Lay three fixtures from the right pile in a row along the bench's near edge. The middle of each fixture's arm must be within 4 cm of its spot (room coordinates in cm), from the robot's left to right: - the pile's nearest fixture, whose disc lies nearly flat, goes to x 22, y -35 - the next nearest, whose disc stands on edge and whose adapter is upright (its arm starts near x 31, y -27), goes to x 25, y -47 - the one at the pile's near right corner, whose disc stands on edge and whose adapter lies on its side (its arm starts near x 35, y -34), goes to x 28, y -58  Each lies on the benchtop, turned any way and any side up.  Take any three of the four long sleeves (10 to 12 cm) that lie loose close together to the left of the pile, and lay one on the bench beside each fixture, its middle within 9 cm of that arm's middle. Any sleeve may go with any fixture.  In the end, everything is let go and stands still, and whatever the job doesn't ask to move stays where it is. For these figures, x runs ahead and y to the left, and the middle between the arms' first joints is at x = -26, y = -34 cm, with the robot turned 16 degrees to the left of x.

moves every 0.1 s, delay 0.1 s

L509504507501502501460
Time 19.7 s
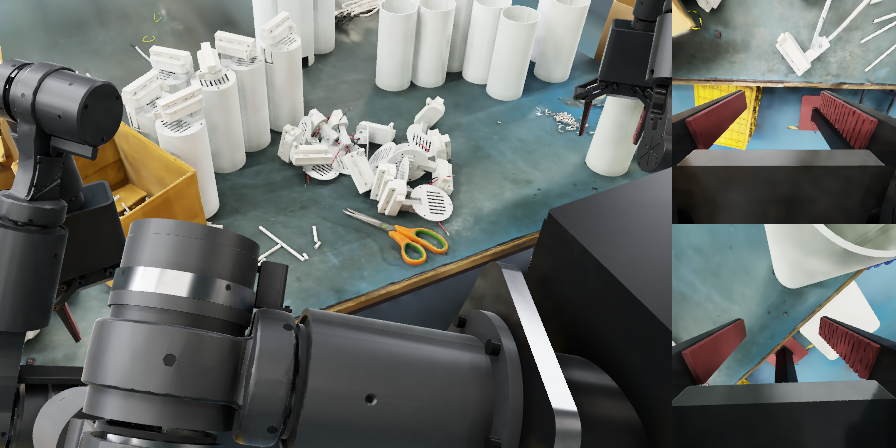C544 R624678487502600496594497467087e624647439 L424673377500600502590499545088e417645329

L519509514502504501460
R502500499 L533514523507514502460e500501493
L543516530511523503463e499503487
L546517531513527504483
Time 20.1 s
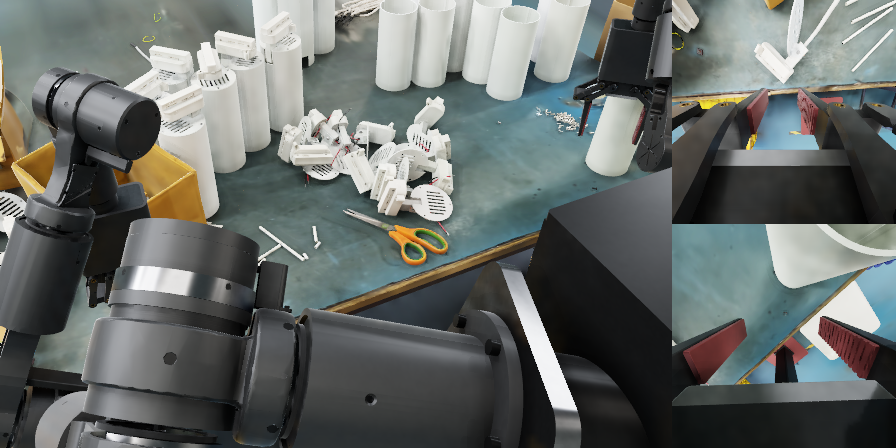C544 R623678487502600496594497467087e624647439 L433677385498600509595499531034e420647329

L548517532514527503495
L549518531514527500500
L553519532516526498500e650561508
L550522528514519496500e610541487
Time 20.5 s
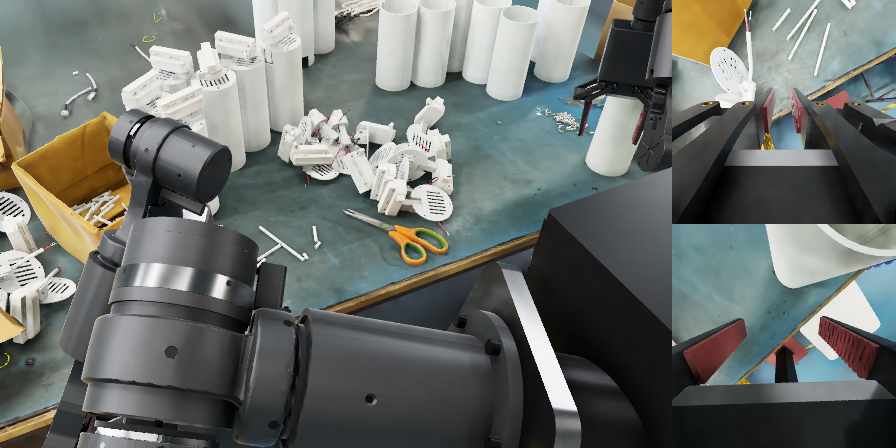C544 R623678487502600496594497467087e624647439 L449683399501596528599503488021e435657326

L552529525511517494500e553521469
L534527517505509496500e505507471
L514522510
L506512505
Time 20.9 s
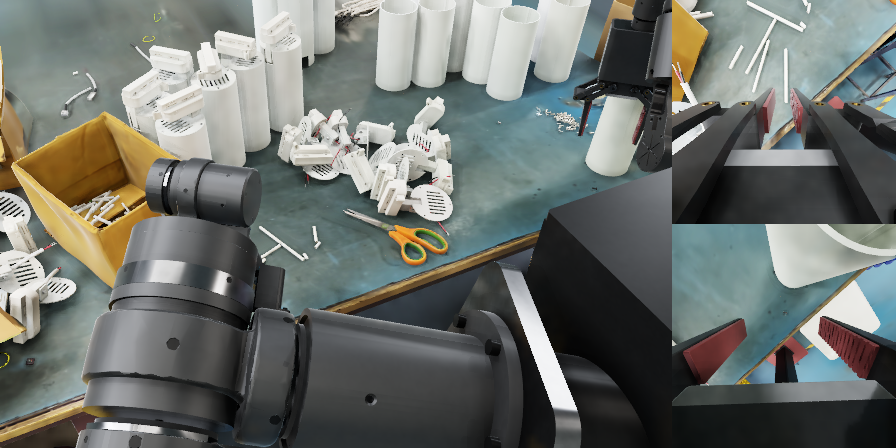C544 R623678487502600496594497467087e624647439 L465692409512591539595501469021e458667320

L503504501e497500497
Le496500498
hold
hold
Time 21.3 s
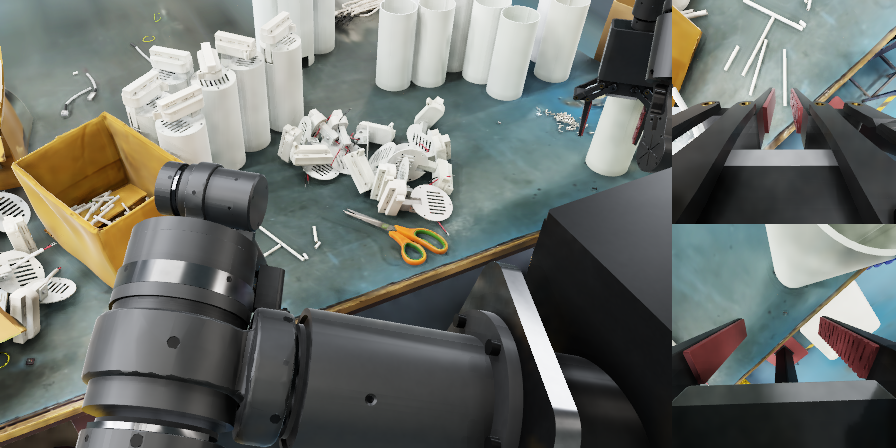C544 R623678487502600496594497467087e624647439 L466693410511591539595501469021e457667318

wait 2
L503508504
L505516508
L505517508e488499492
L504515507500499499500e483497493
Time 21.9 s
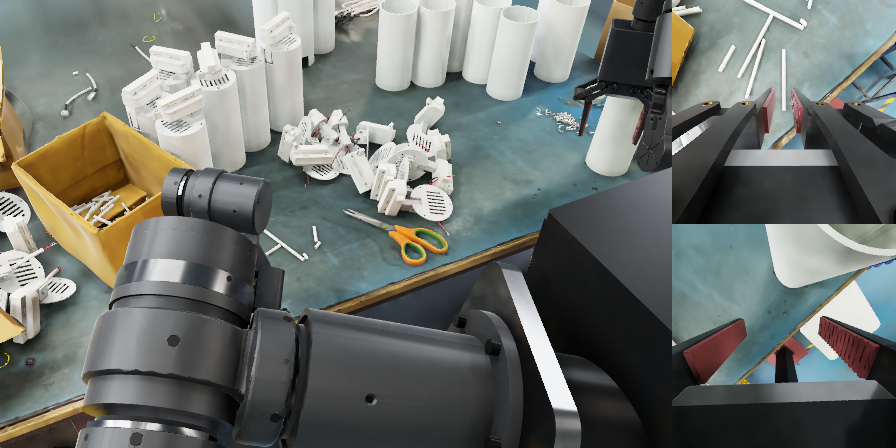C544 R623678487502600496594497467087e624647439 L467697412512591539595501470021e457667317

L501513506
L502511506
L501508503
L500506501e486497497
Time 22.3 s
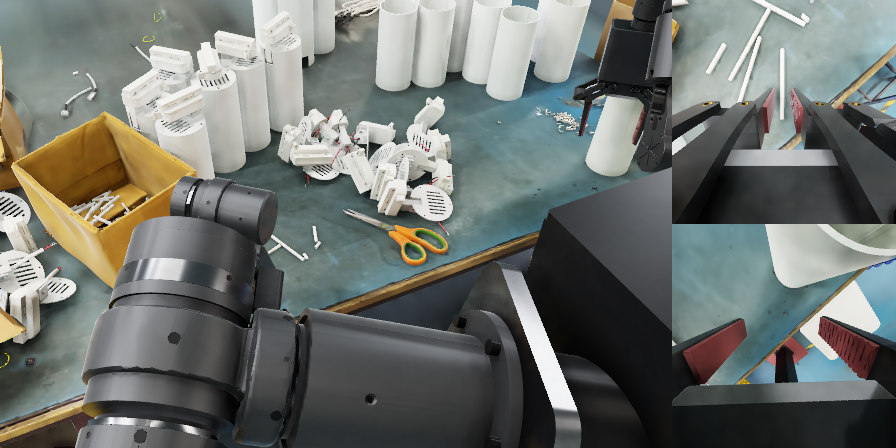C544 R623678487502600496594497467087e624647439 L468702415512591539595500470021e453666315

L500503500e486497498
hold
hold
hold
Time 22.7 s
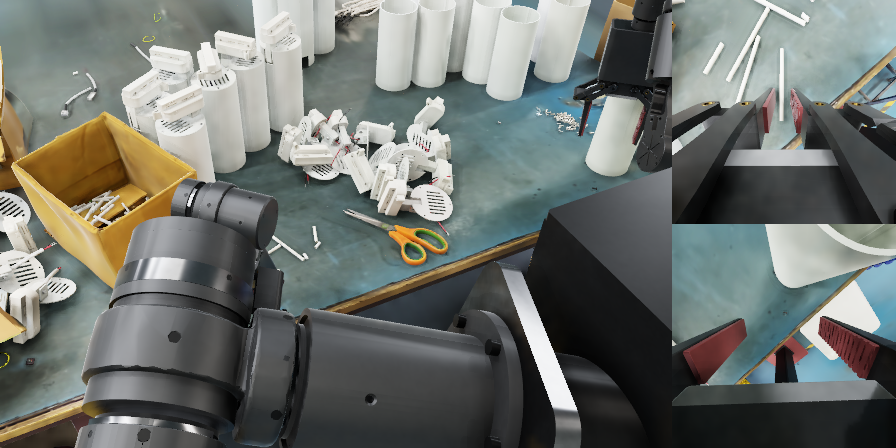C544 R623678487502600496594497467087e624647439 L469703415513591539595500470021e450666314

L500500499
hold
L500500499499500500480
L500500500499501500480e495498501
L500500500500501500488e495499500
hold
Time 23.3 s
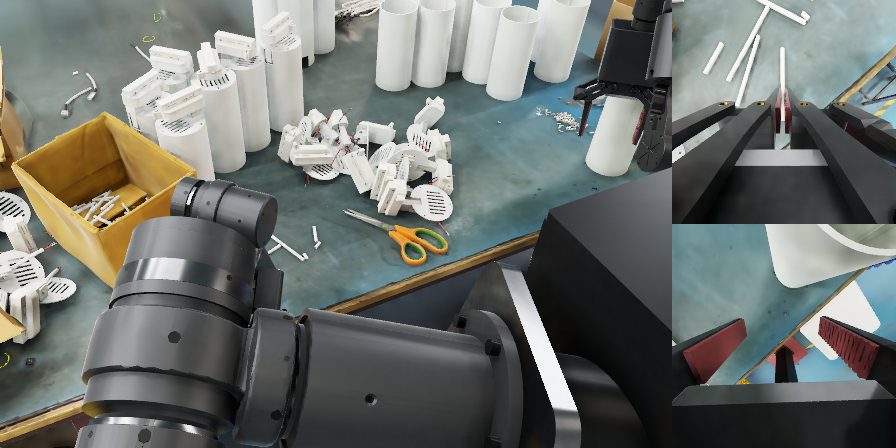C544 R623678487502600496594497467087e624647439 L468703415513591539595500469004e449665315

hold
hold
L504490500
L507481500
L509475501
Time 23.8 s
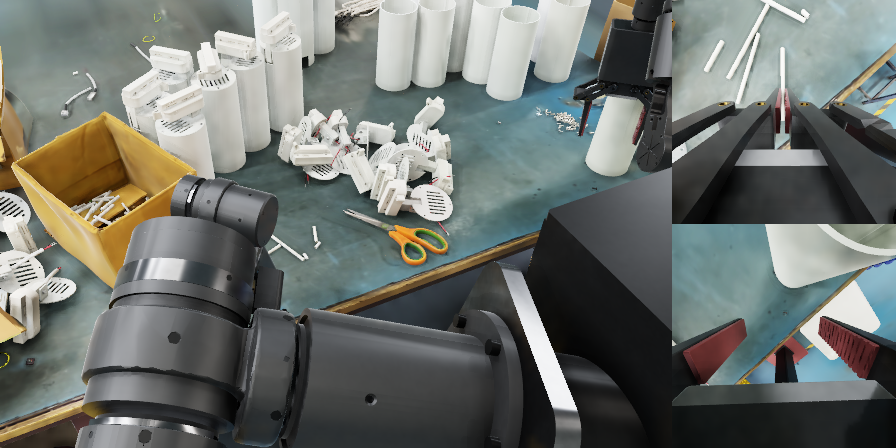C544 R623678487502600496594497467087e624647439 L469701414512592538595500470004e449665316

L510474501
L507483501e494496512
L503494501e492497504
L499499500
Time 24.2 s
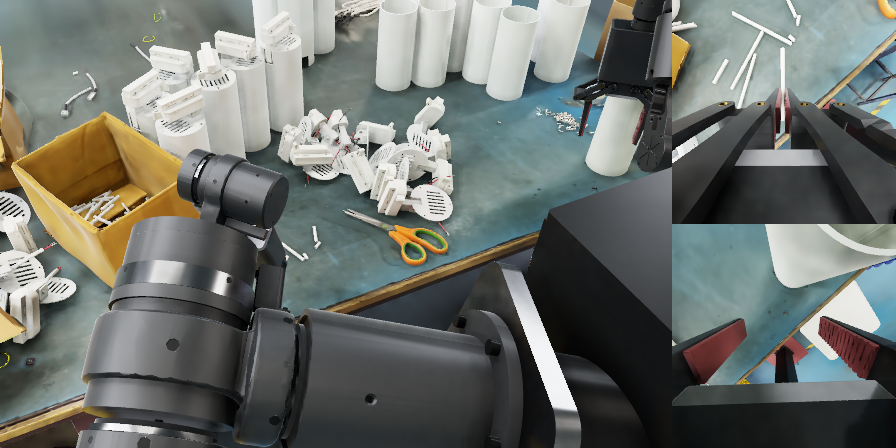C544 R623678487502600496594497467087e624647439 L472693414512592538595500469004e449664322

hold
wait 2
L513501506
L526502512
L543502519502504501497
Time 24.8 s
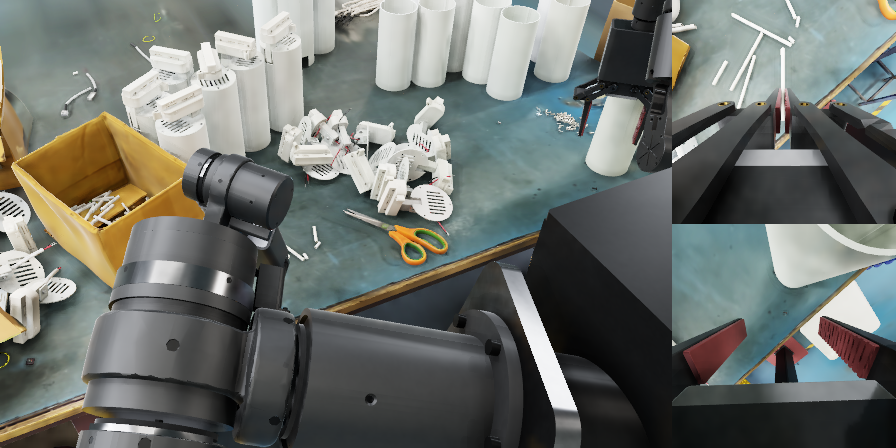C544 R623678487502600496594497467087e624647439 L475693415512592538595500470004e449663324

L554501524503507502497e511495525
L560501527503509502497e508491529
L558501528503510502497
L557501528504511502497
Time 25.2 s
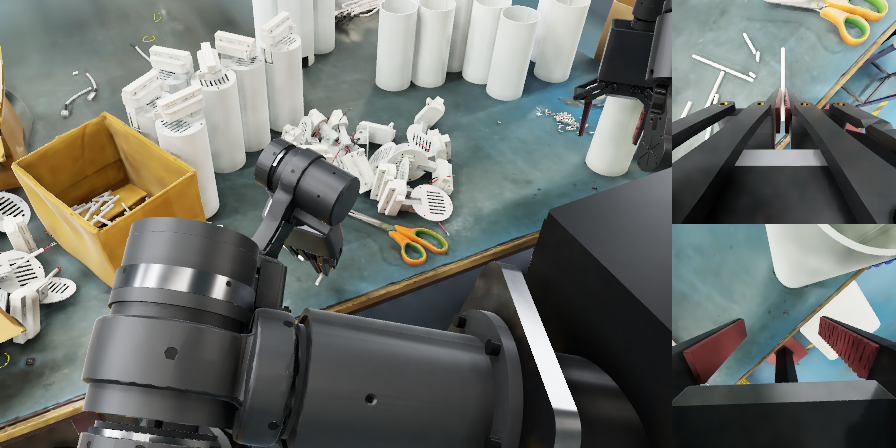C544 R623678487502600496594497467087e624647439 L496694425514590540592503461004e454661333

L559500528504511502497
L560500527504510502497e508483535
L560499527504510502497e504479537
L556499527505511503497
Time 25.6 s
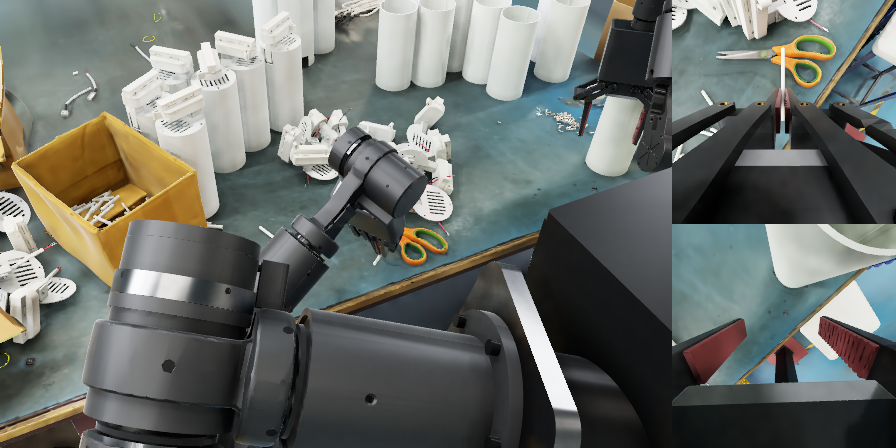C544 R623678487502600496594497467087e624647439 L520695436518588543585507449004e461657345

L558499527505511502497
L561499525504511501497e517477532
L561499524504510501497e515473534
L558499525505511501497
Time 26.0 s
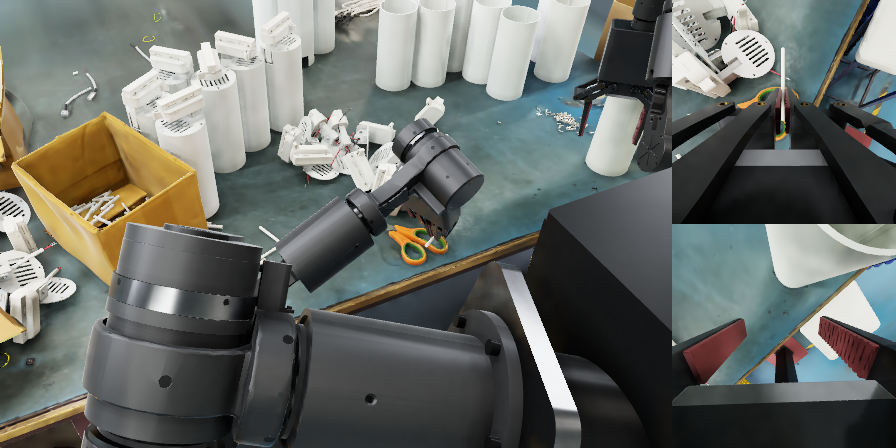C544 R623678487502600496594497467087e624647439 L544695447523586545577513437004e468649358

L559500523505511501497
L561501521504510500497e527472525
L561501520504510500497e528468525
L554501520504509500497
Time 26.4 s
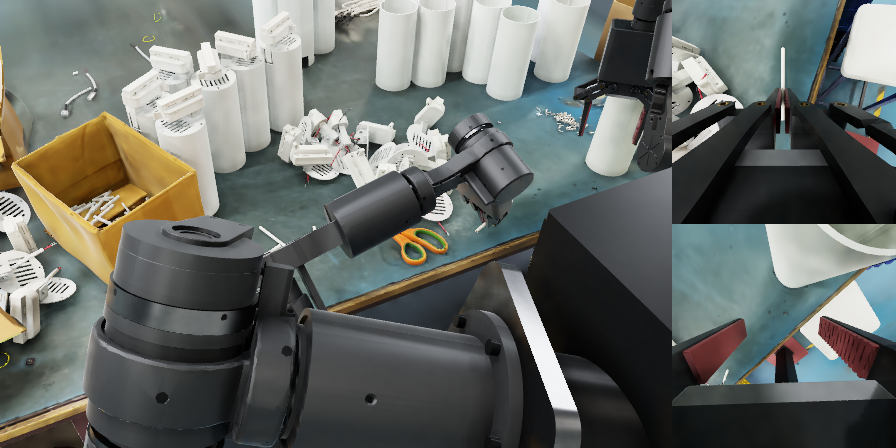C544 R623678487502600496594497467087e624647439 L569696456530583546566517427004e479639367

L551502517504507500497
L545504512503505500497
L539505510501503500497e525458519
L530506510e521454519
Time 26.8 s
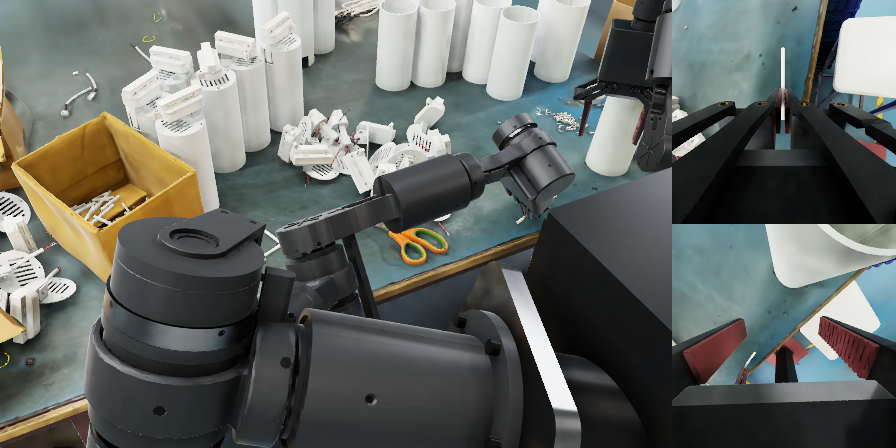C544 R623678487502600496594497467087e624647439 L589698462534581547559520422004e492628373

L521505513502501501497
L513507509
L506507507
L502505504501500501516
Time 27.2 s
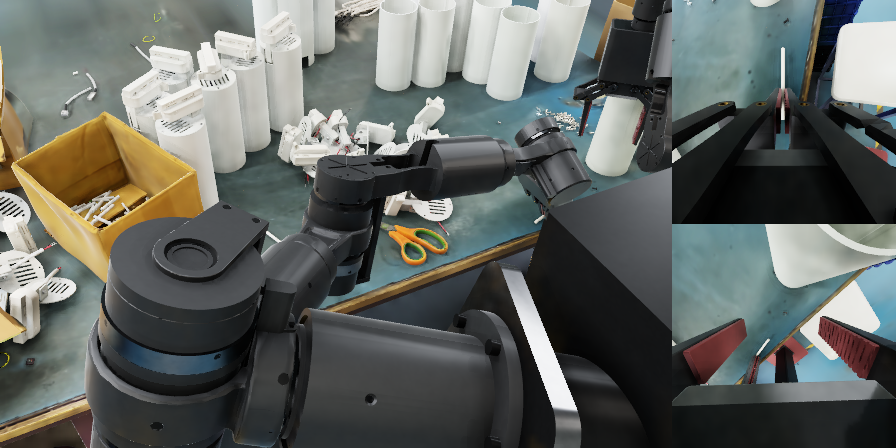C544 R623678487502600496594497467087e624647439 L597701465535581547559520422003e499613378

L500501502500500501516
L500500501500501500514
hold
hold
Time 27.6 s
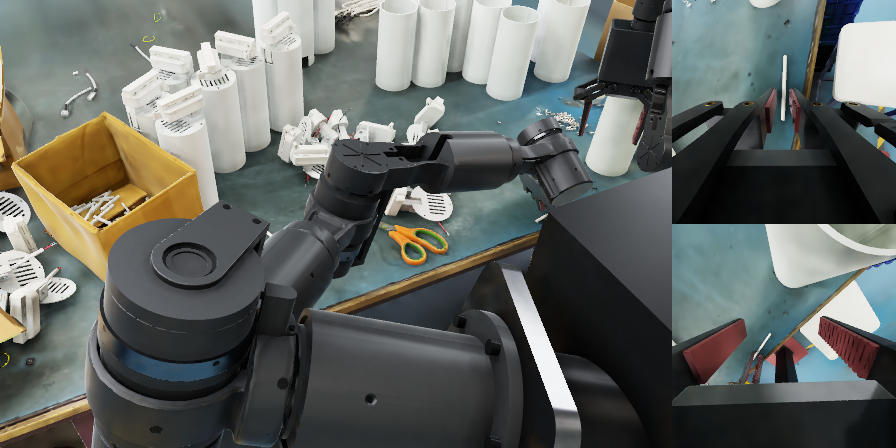C544 R623678487502600496594497467087e624647439 L598701466535581548558521422018e501610378

hold
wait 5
L486494493
L474489487
L452487485500500500505
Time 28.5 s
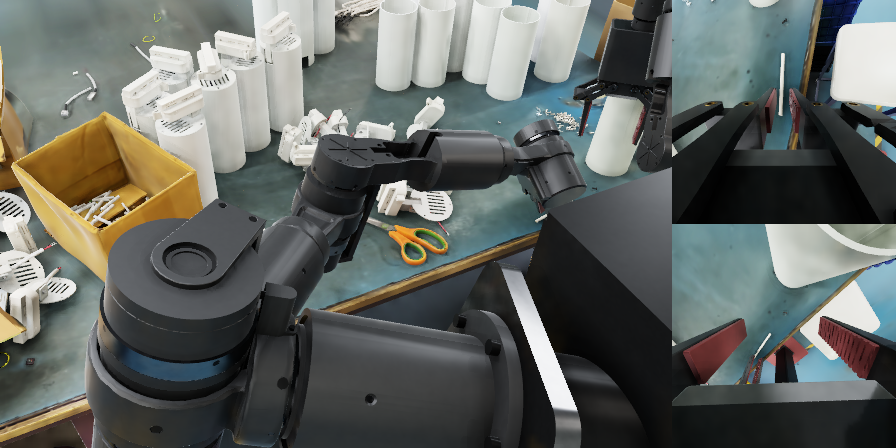C544 R623678487502600496594497467087e624647439 L595700464535581547559520422018e494609380

L439488481499499499505
L430491482499498498500
L430493483499498497500
L430494484498498497500
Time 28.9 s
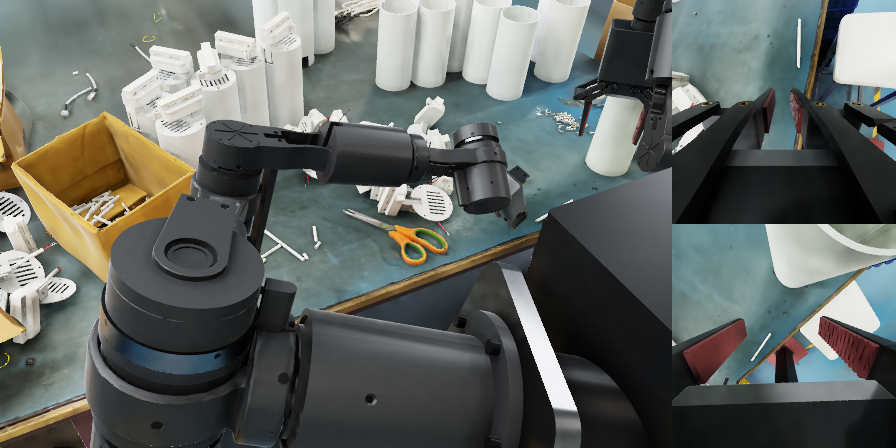C544 R623678487502600496594497467087e624647439 L572696456536581547560518422021e465608383

L429495484498497497500
L429495485498497497500
L429496485498497497500
L429496487498497496500e436504461
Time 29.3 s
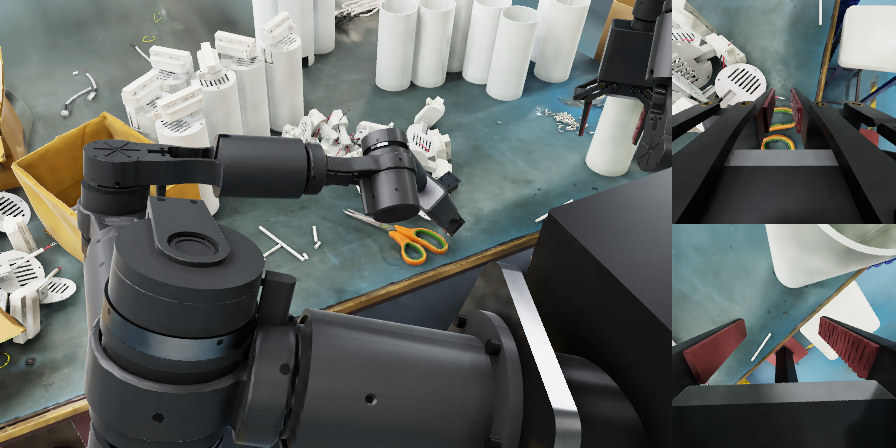C544 R623678487502600496594497467087e624647439 L544693449539580546563513423021e436609375

L429497487498497496500e440503456
L429498488498496496500
L428498489498496497500
L427499490498497497500
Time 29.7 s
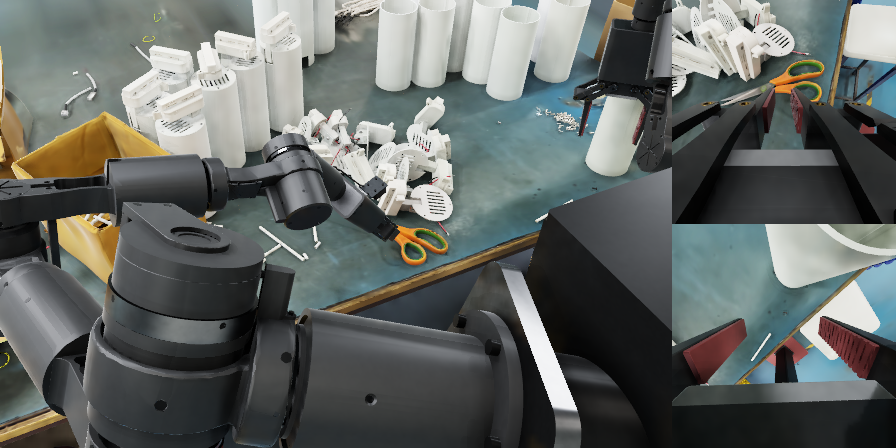C544 R623678487502600496594497467087e624647439 L517692443542579545565508425021e413607358

L428499490498497496500e461485450
L427500492498496496500e467486451
L428501493498495496500
L430502496498495497500
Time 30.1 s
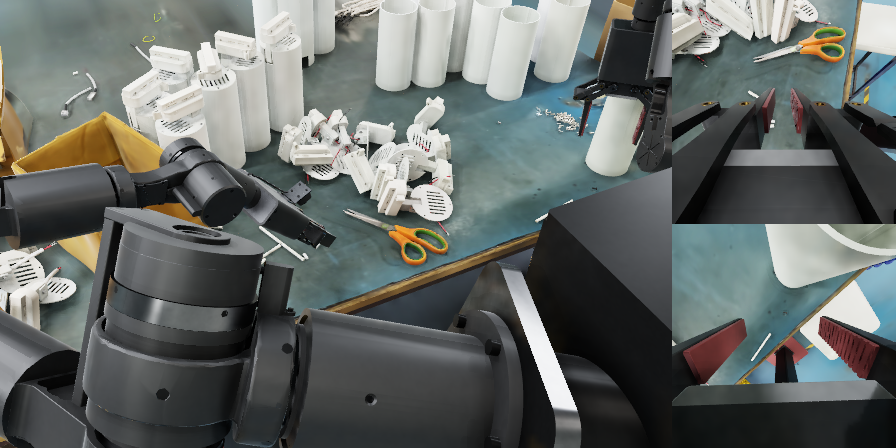C544 R623678487502600496594497467087e624647439 L489691439545578544567504425021e398601340

L433504498498496497500
L452507502498497498500
L470510505499497498500
L488507503e500509496
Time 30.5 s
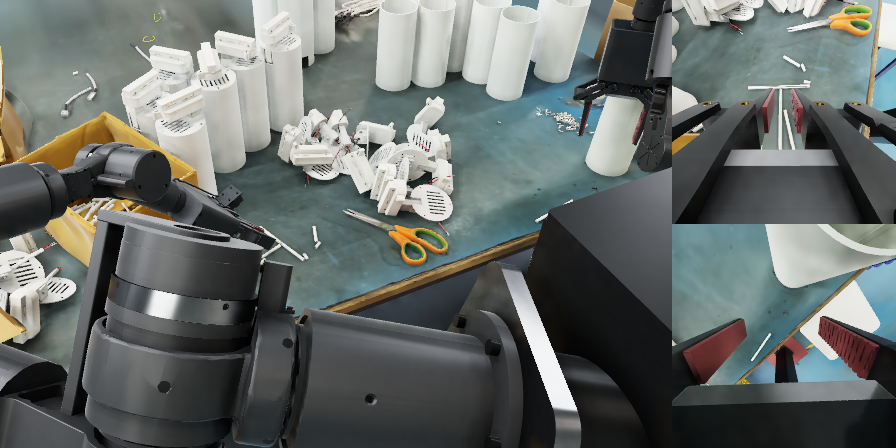C544 R623678487502600496594497467087e624647439 L466693439545577545569501427021e393596330

L496504500e500507497
hold
hold
hold
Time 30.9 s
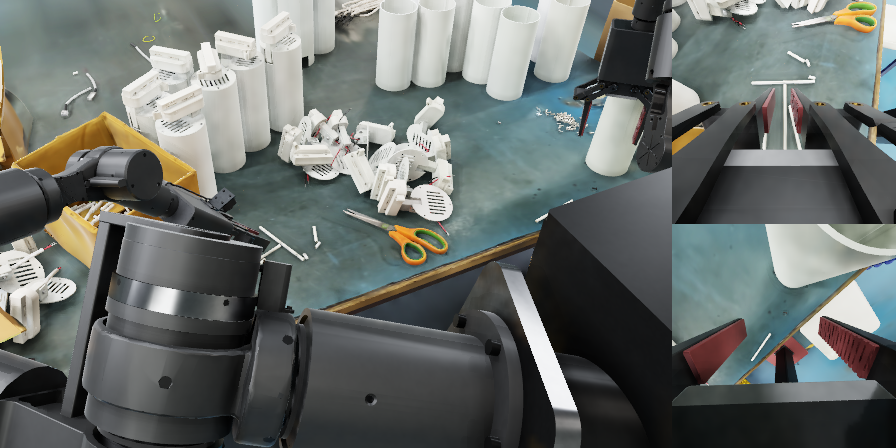C544 R623678487502600496594497467087e624647439 L465694439546577545569501428021e393598329

hold
L504507502
L508513504
L510514505
L509511505
L508509505
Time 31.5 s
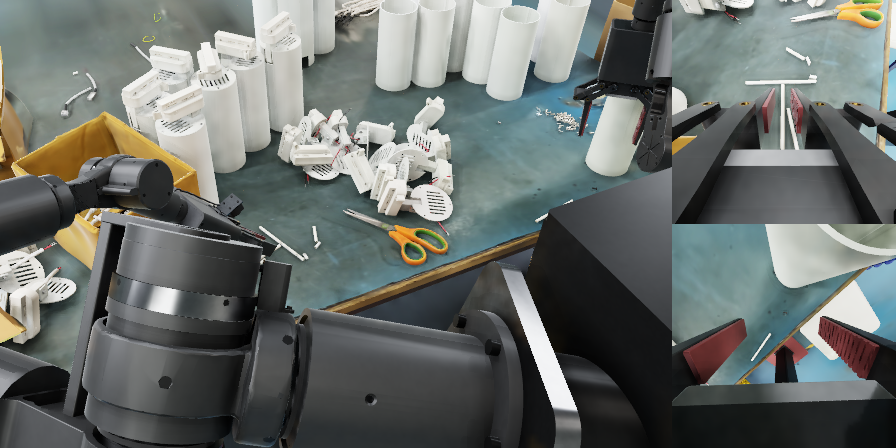C544 R623678487502600496594497467087e624647439 L467699441546577545569500428021e394601331

L507507506
L505506504
L502505502
L500502500
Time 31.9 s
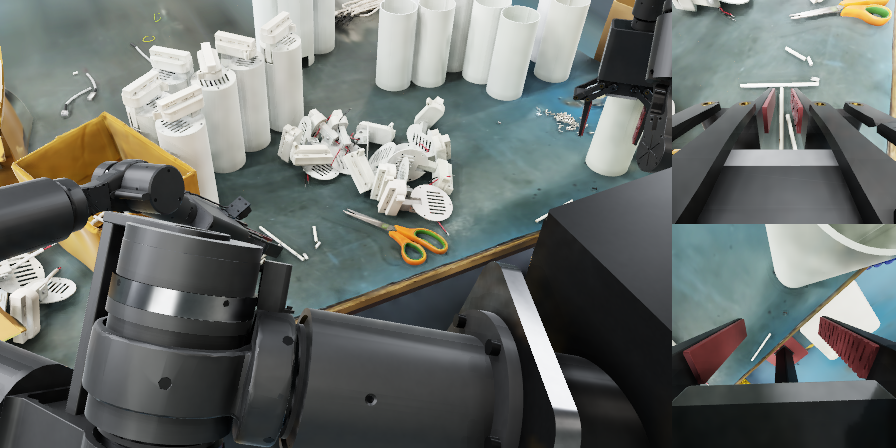C544 R623678487502600496594497467087e624647439 L470702443546577545569500428021e395603334

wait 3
L500501500
L500502500
L500503500
L500503500
L500503500
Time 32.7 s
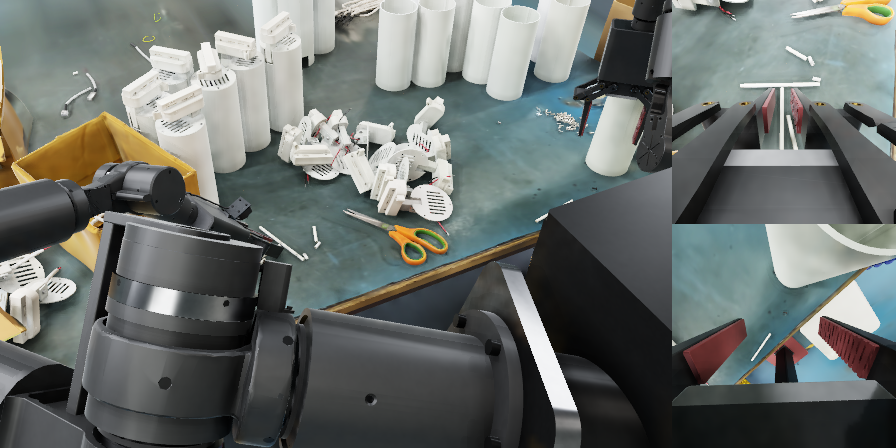C544 R623678487502600496594497467087e624647439 L470702443546577545570500428021e396603334

L500500500
L500500500
hold
hold
L500501499500500500479
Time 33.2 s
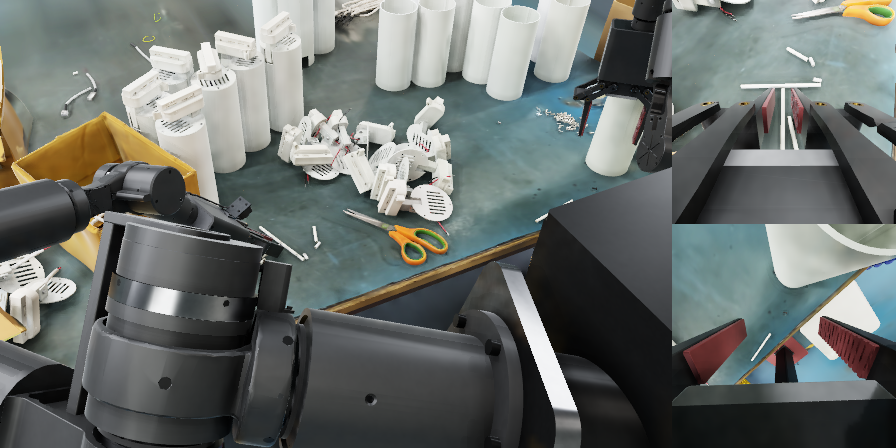C544 R623678487502600496594497467087e624647439 L470702443546576545570500428021e396603334

L500501500500500500479
L499501500500500500487
hold
hold
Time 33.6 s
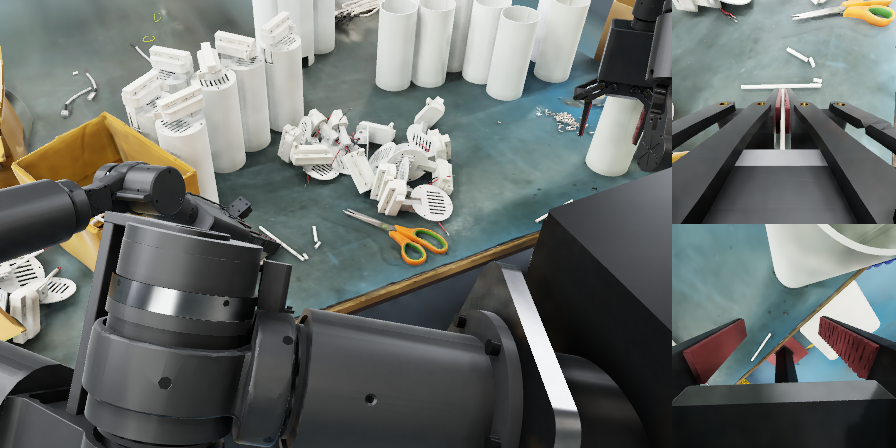C544 R623678487502600496594497467087e624647439 L470702444546576545570501428004e396603334

hold
L504491499
L507481499
L509475500
L509473501
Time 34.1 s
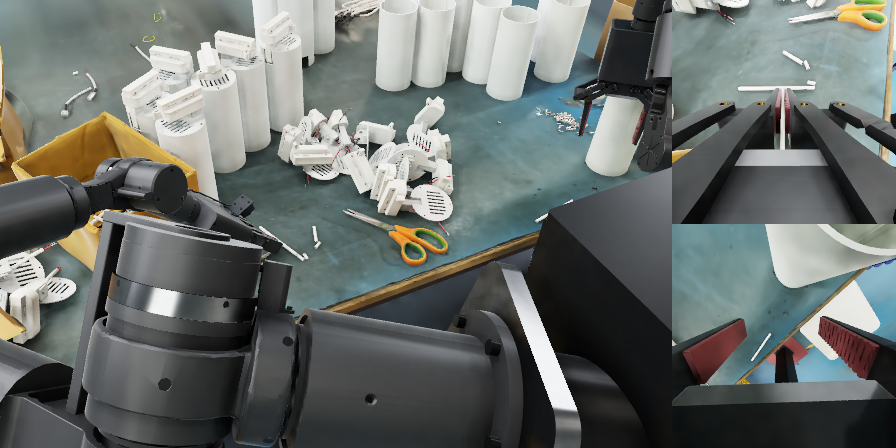C544 R623678487502600496594497467087e624647439 L471699442546577544570499429004e395602334

L505483501
L501493501
hold
hold
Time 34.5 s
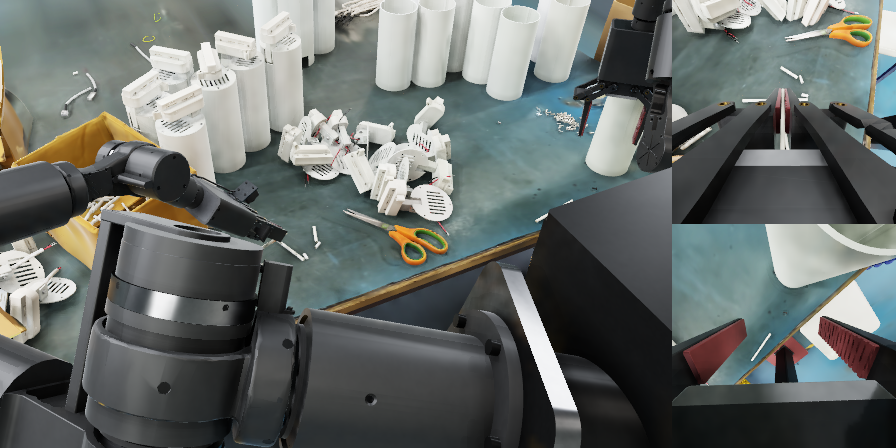C544 R623678487502600496594497467087e624647439 L473693443546577545570500428004e395600335

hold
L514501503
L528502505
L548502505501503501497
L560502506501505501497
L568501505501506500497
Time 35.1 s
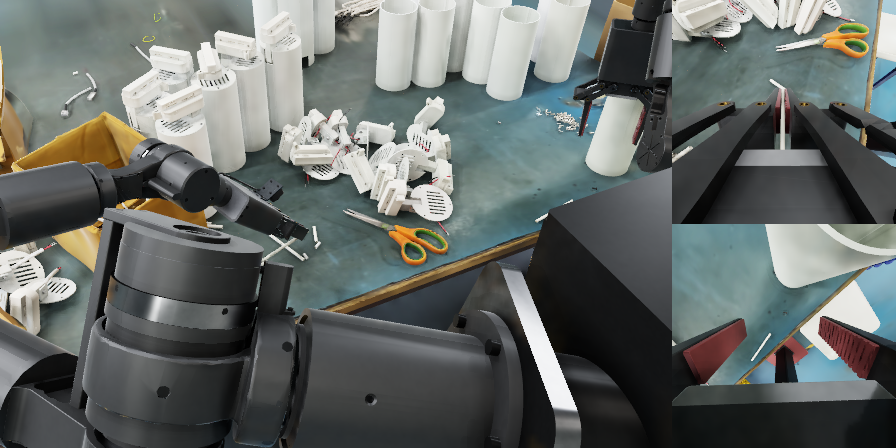C544 R623678487502600496594497467087e624647439 L486694445546577545570500428004e399602341

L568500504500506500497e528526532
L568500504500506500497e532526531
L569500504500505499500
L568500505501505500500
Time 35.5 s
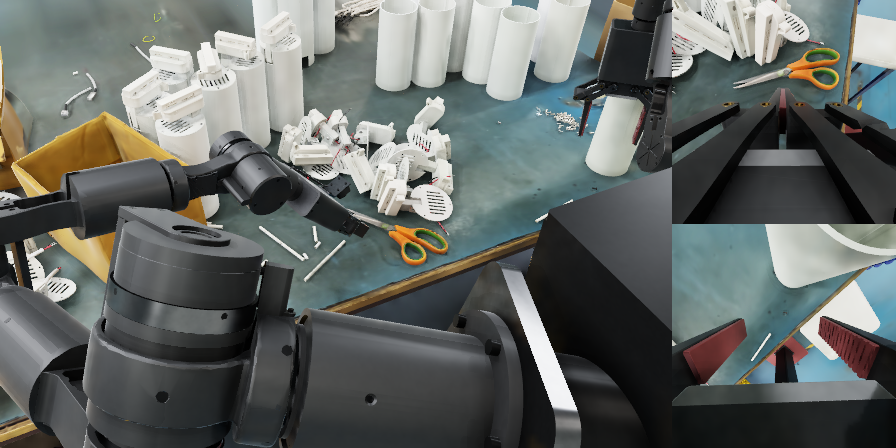C544 R623678487502600496594497467087e624647439 L513695447549577541564500424000e410611354

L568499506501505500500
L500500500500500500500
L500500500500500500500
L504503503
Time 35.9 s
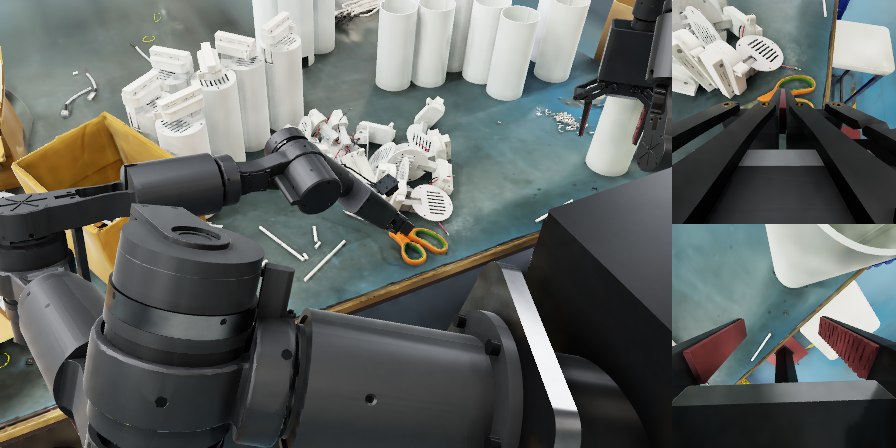C544 R623678487502600496594497467087e624647439 L527695448550577540562500421000e419614362

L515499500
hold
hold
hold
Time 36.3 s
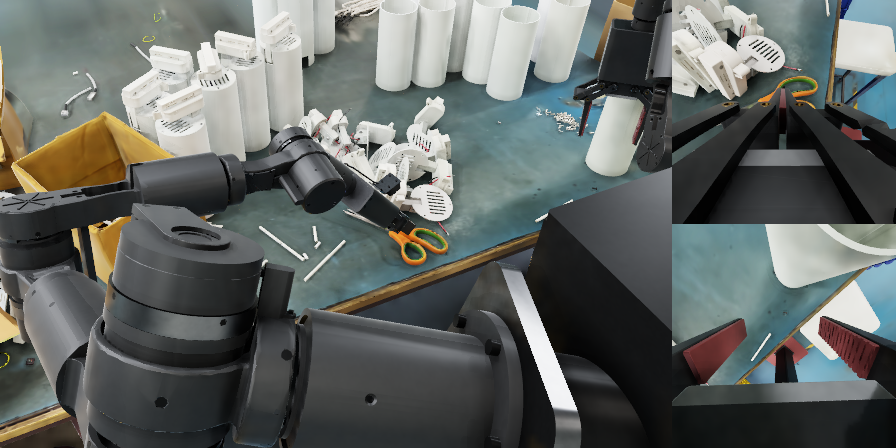C544 R623678487502600496594497467087e624647439 L530695448551577540561500421000e420614362

L487498493499499501522
L474497487498497502522
L455494479495492506521
L444491473493489509505
L440488471492489510500
